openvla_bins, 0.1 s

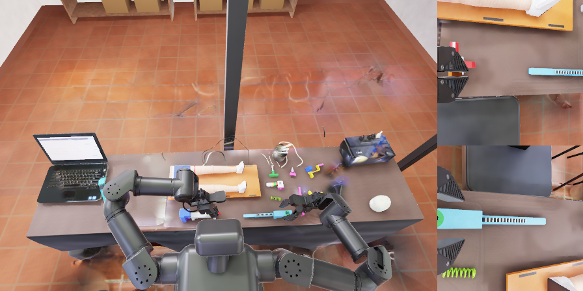R 350 363 1282, -47 50 73, -5 -84 54, 54. L -15 352 1229, 31 50 81, 4 84 -54, 6. Camera 1339, 0 -54 -84

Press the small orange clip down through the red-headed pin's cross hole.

128 128 128 128 128 128 131 128 128 129 128 128 128 0
